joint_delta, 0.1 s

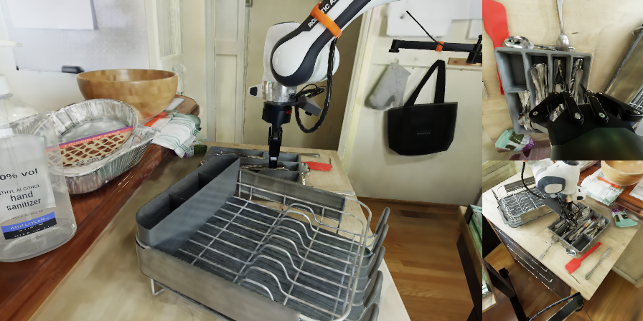R joints -12 27 -1 -114 6 139 -35, 586 -118 98, -3 7 -100, -30 95 8, 28. Camera 381 608 451, 35 -84 -43, -92 -40 3

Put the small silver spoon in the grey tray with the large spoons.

R480428497392496549446501
